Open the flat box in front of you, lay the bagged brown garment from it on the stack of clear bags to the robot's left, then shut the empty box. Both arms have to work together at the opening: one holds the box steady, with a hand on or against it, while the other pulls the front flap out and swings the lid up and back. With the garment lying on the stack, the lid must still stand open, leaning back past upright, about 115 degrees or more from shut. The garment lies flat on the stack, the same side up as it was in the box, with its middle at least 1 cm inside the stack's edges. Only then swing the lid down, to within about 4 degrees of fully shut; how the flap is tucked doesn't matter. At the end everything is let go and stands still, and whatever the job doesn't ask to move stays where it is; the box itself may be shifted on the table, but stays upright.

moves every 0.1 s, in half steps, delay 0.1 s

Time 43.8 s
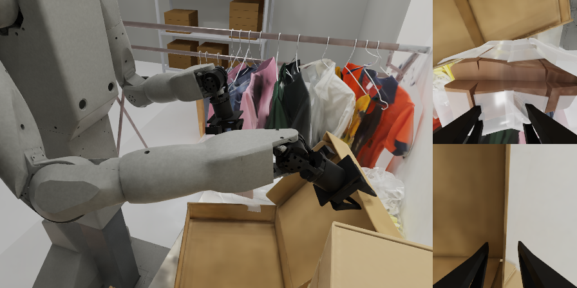C534 R583611361582557495557418500040e430596356 L516632446527596488412529538045e422619515 E500549

L545526544503508501500
L549532538501510504500e541480545
L553532539503508503500e549476551
L558532552507506502500
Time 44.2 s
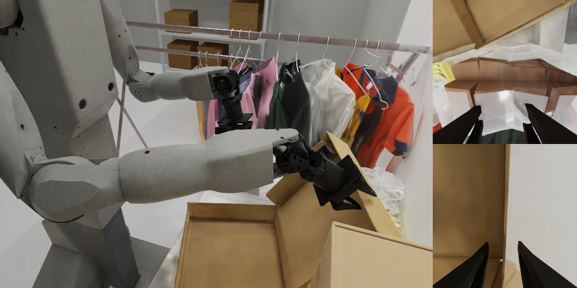C534 R583611361582557495557418500040e430596356 L524638453523596487414527544045e427616521 E500549

L559534549504508501500
L545532533501508504500
L540540535504504507500e539478527
L539550539506502511500e544476529
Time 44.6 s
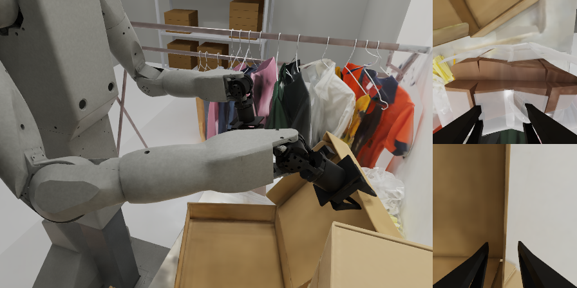C534 R583611361582557495557418500040e430596356 L534645461520597488416524549045e434613526 E500549

L531532534506502506500
L524536534507500508500
L517548526506500513500
L525556536508498510500e531484510
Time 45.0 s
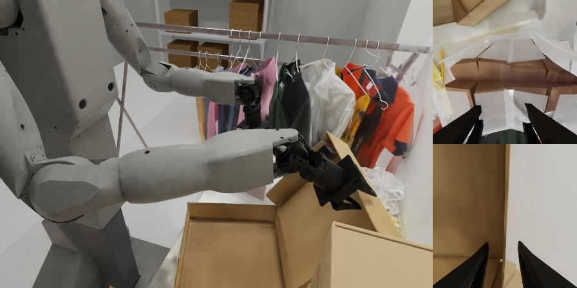C534 R583611361582557495557418500040e430596356 L539653468514599492416516551044e440610530 E500549

L524554540506500506500e527482518
L531546553508500504500
L536542562509498501500
L534544556506498500500
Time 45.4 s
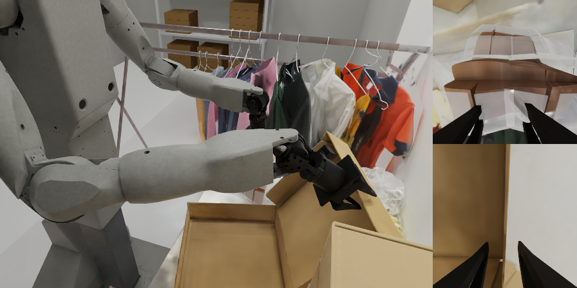C534 R583611361582557495557418500040e430596356 L543664475509600496415510552044e444608531 E500549

L528548552
L527550548
L526554550
L525552548e518490504
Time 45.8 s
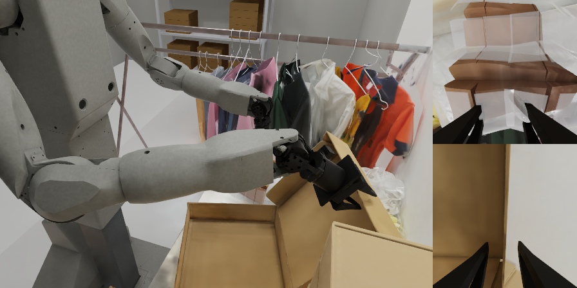C534 R583611361582557495557418500040e430596356 L549673484510599498415509552044e447606531 E500549

L524552547e520488502
L525548548
L523550543504498501500
L522550539506498498500
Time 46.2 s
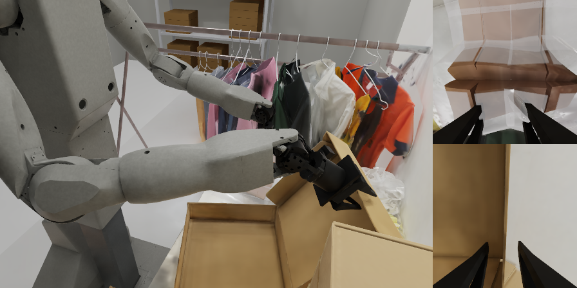C534 R583611361582557495557418500040e430596356 L554683493510599499415509552044e450605531 E500549

L521550535
L517550530504500499500
L514544527
L507530514
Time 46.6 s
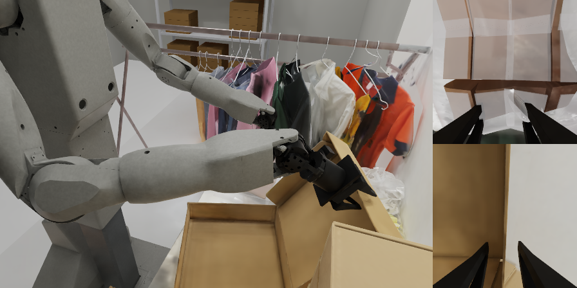C534 R583611361582557495557418500040e430596356 L559693500512599502415509551044e453604529 E500549

L506524513
L508524516
L507522514
L503516509
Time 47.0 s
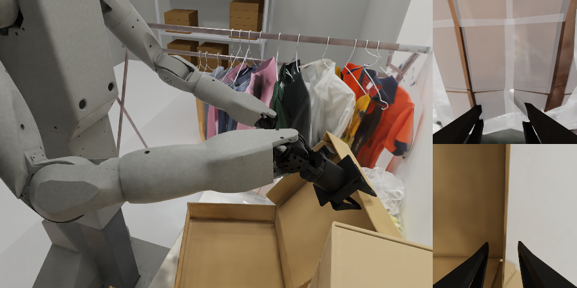C534 R583611361582557495557418500040e430596356 L561697503512599502415509551044e456603527 E500549

L502514506
L502514506
L503516508
L503516509
